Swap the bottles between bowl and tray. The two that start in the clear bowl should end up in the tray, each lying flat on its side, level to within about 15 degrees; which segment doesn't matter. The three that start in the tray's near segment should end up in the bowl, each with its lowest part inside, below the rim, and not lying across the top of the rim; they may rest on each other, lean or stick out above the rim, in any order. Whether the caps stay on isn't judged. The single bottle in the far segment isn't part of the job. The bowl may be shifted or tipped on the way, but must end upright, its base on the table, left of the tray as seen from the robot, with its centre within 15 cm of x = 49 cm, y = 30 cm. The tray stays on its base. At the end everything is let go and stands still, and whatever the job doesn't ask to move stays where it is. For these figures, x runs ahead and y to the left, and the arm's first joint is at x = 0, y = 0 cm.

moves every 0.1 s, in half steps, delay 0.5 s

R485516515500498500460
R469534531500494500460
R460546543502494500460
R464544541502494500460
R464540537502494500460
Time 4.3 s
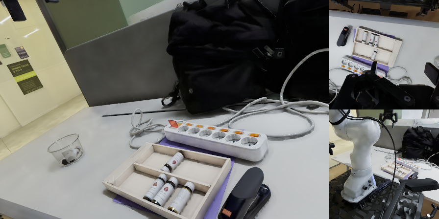C522 R449484345499600495407501537088e401399240

R460542539500494500468
R462542541502494500477
R464542541502494500487
R462540539502494500500
R460542539500494500500
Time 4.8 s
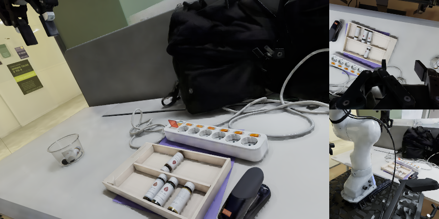C522 R441493353499600495405501532053e403397246

R462540541502494500500
R462540541502494500500
R462540541502494500500
R462540541500494500500
R464540541500494500500
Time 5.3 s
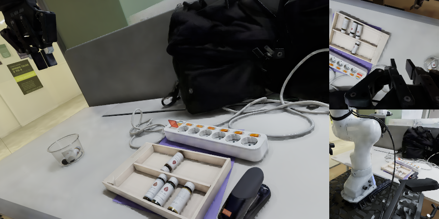C522 R430504363499600496403500525025e406395256

R464542539502494500500
R464542539502494498500
R464540539500494498500
R462540543500494500500
R464540543502494500500
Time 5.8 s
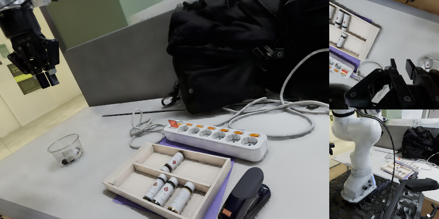C522 R420515373499600496402500519025e409395269

R464542541502494498500
R462540539502494498500
R462540541500494500500
R466540541500494500500
R464542543500494500500
